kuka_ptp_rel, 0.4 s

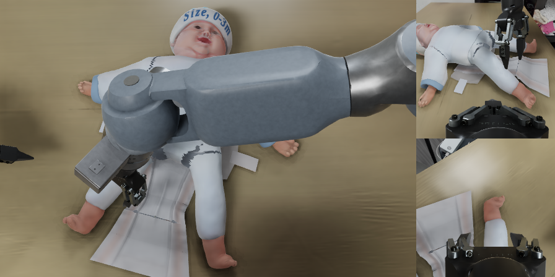R joints -158 -86 110 93 17 -32 -55, 308 208 92, -11 30 -95, 64 75 17, 70. L joints 124 19 -50 -77 -64 -36 66, 369 346 109, 0 -79 -62, -100 1 0, 0. Camera 101 44 948, 33 -1 -94, -4 -100 0

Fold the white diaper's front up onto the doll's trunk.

R: PTP_REL {A1 3.85, A2 6.98, A3 -4.24, A4 6.01, A5 3.69, A6 2.89, A7 3.64}
R: GRIP(69.8)
L: PTP_REL {A1 1.93, A2 -1.29, A3 -3.65, A4 0.20, A5 1.19, A6 1.25, A7 0.97}
